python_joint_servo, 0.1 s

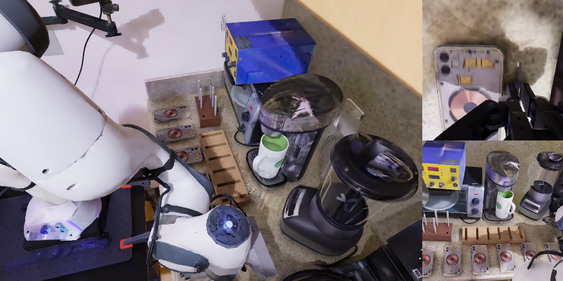R joints -66 19 26 -139 -21 154 154, 384 -292 15, -1 1 -100, 3 -100 -1, 8. Camera 324 -455 749, 15 65 -75, 97 -23 0
arm.servo_j([-1.144, 0.327, 0.445, -2.425, -0.364, 2.686, 2.696])
arm.gripper.move(0.008)

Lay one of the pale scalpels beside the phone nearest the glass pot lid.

arm.servo_j([-1.127, 0.337, 0.432, -2.408, -0.373, 2.693, 2.714])
arm.gripper.move(0.000)
